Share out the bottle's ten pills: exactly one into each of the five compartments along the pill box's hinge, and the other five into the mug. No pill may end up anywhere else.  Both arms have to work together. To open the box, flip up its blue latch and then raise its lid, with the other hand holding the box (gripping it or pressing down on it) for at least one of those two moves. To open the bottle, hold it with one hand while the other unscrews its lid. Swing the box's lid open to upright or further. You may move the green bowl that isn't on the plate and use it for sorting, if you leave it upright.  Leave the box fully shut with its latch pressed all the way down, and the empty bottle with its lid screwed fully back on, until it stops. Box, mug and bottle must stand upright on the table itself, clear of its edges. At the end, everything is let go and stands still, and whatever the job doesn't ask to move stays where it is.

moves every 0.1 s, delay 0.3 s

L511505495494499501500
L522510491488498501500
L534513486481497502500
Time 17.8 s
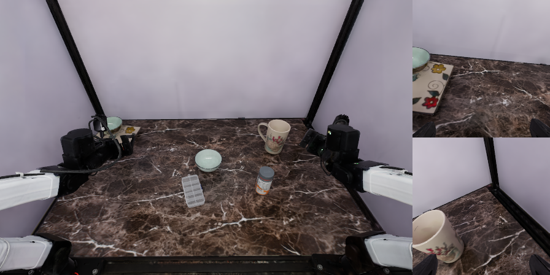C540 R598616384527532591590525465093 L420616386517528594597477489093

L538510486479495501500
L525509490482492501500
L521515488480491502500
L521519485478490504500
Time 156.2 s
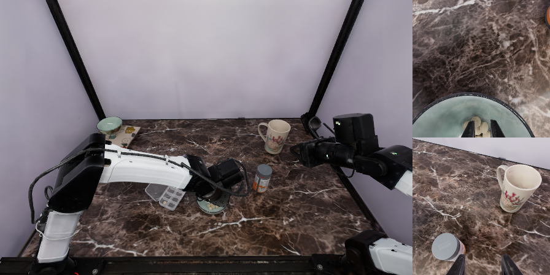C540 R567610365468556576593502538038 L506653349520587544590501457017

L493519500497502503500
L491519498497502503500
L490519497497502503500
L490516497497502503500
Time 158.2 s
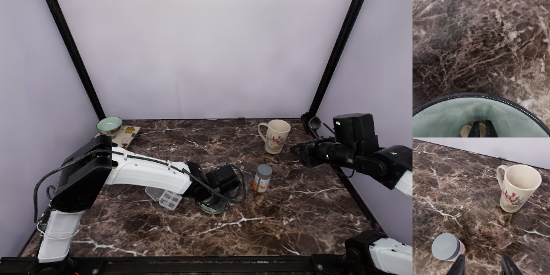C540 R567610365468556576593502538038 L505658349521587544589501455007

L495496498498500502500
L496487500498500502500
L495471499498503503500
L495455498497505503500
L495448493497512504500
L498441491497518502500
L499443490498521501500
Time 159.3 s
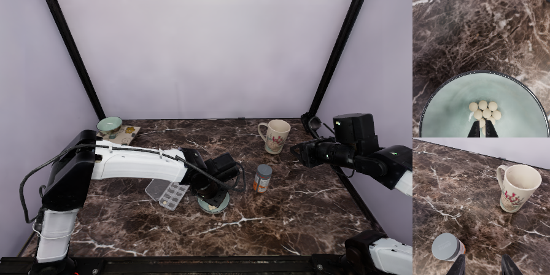C540 R567610365468556576593502538038 L502649346519592533581505442007

L506475501502503496500
L506475503503501495500
L507474504503500494500
L507476504503500494500
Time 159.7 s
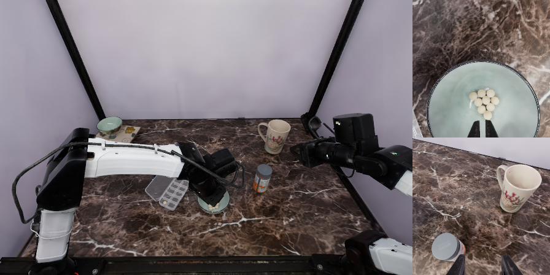C540 R567610365468556576593502538038 L501647344519594529575505434007

L506480503503500495500
L503489502502500498500
hold
L499504500
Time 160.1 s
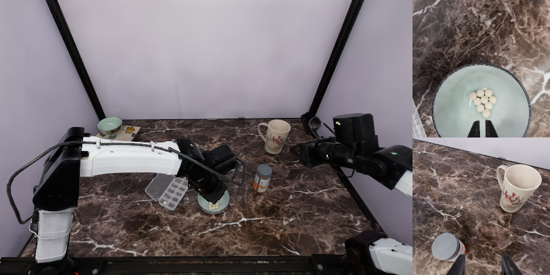C540 R567610365468556576593502538038 L502642344522593530574504433007

L498506500
L499505500
L499505501
L499505501
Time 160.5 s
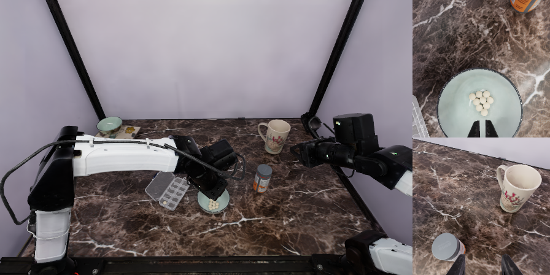C540 R567610365468556576593502538038 L503639345524592531574502433007

L499505501
L500505501
L500505500
L500505500
L500505500
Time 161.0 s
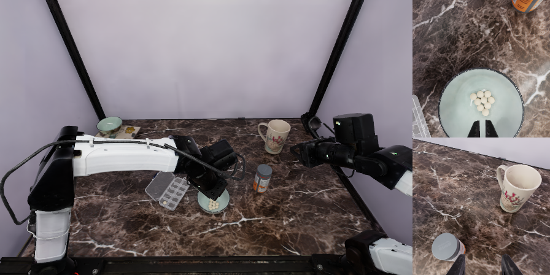C540 R567610365468556576593502538038 L503639345524592531574503433007

L500505500
L500504500
L500502500
hold
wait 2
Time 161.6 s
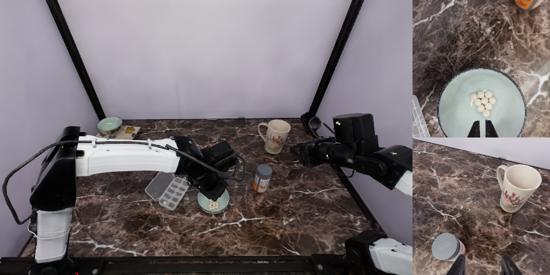C540 R567610365468556576593502538038 L502640345523592531574504433007

L500500499500492499510
L500500498501485499510
L500500498502477498507
L501500496502473498500
L500500494502471498500
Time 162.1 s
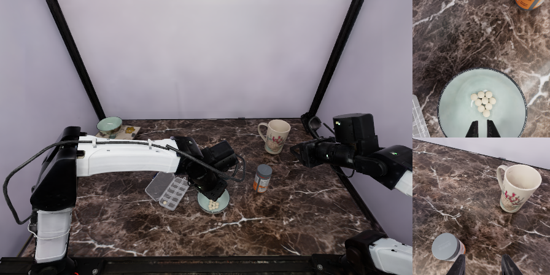C540 R567610365468556576593502538038 L502640345522592532576504435013

L499499495502470499500
L496500496502469499500
L495500496502469500500
L492501495502469500500
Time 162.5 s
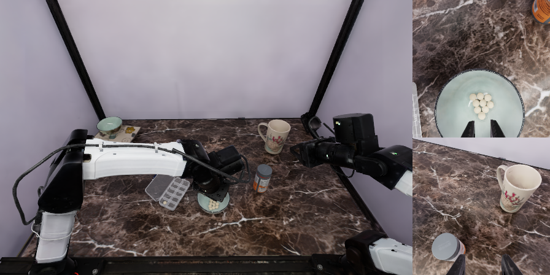C540 R567610365468556576593502538038 L503641345516591538588504453017

L492501494503469500500
L491501494503469501500
L491501494503469501500
L491501494503469501500
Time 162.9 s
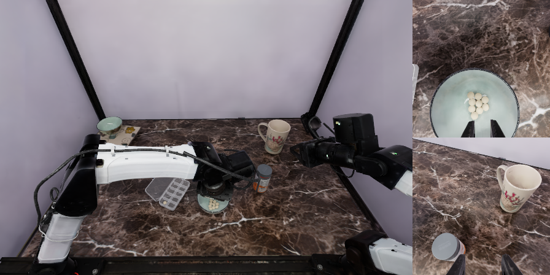C540 R567610365468556576593502538038 L504641345507590542598502479017

L488502493503469502500
L487504493503471502500
L486507493502474503500
L486506493502482504500
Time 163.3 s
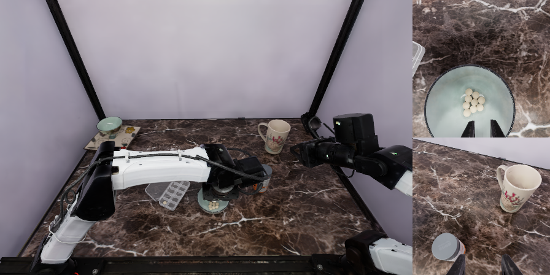C540 R567610365468556576593502538038 L506641344497590544600500507017

L487503494502489504500
L489500495502494504500
L491497495502497503500
L493498496502498503500
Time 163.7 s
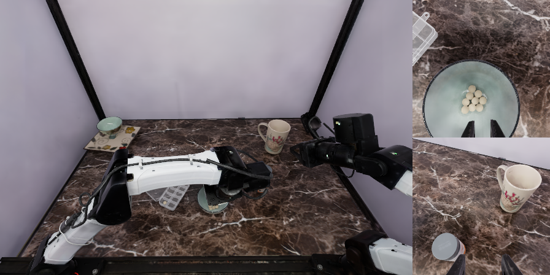C540 R567610365468556576593502538038 L505643343488589543596499528017

L494498496502499503500
L495498496
L496499498
L497499499
